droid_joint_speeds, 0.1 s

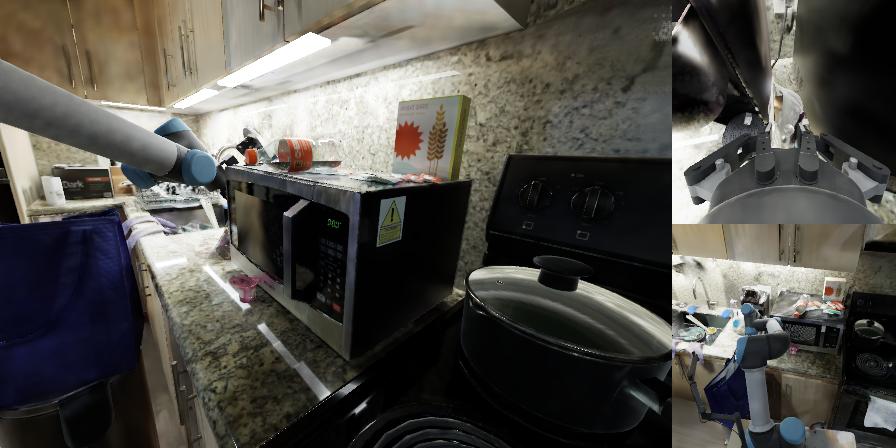R joints -162 -56 80 -145 -109 28, 750 294 145, 58 -16 -80, -28 -96 0, 36. Camera 353 -462 337, 71 66 -26, 69 -73 4

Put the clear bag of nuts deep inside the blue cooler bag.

[0.02, -0.13, -0.03, 0.16, -0.02, 0.02, 1.00]
